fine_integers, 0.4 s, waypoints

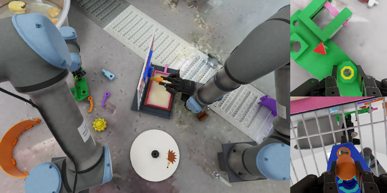R 428 -62 137, 32 95 1, -94 31 18, 31. L 518 409 54, -20 17 -97, 65 76 -1, 31. Camera 43 84 973, 34 -6 -94, -8 -100 3
42771,-6212,13750,-8541,14347,11084,3086,51837,40917,5447,-10018,-27097,-1252,3106

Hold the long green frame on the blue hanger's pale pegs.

42774,-6210,13756,-8534,14350,11085,39,51937,40977,5651,-10023,-27129,-1284,30
